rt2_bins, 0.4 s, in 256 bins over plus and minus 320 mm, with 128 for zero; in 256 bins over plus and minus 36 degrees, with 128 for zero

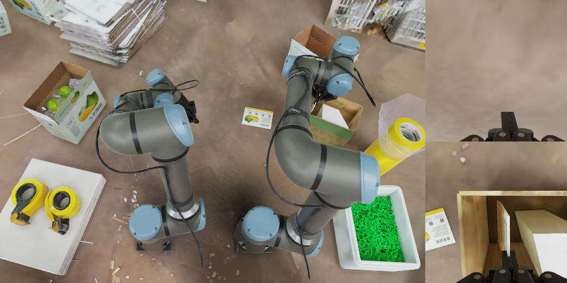R 502 -460 240, 0 1 -100, -46 -89 -1, 2. L 508 53 62, -13 -48 -87, 96 -26 0, 1. Camera -231 -43 1269, 46 1 -89, 1 -100 -1

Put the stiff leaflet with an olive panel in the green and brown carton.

0 128 128 127 128 128 128 255 128 128 128 128 128 128 254
